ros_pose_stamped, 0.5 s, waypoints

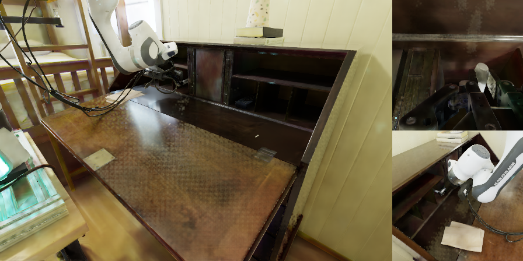R 734 80 53, 65 2 -76, -3 100 0, 16. Camera 60 -665 299, 65 60 -47, 68 -73 0
pose: {position: {x: 0.7337, y: 0.0803, z: 0.0529}, orientation: {x: -0.016, y: 0.938, z: 0.005, w: 0.346}}
gripper: {position: 0.0161}

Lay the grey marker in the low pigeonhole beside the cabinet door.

pose: {position: {x: 0.7532, y: 0.0794, z: 0.0231}, orientation: {x: -0.011, y: 0.943, z: 0.005, w: 0.331}}
gripper: {position: 0.0004}
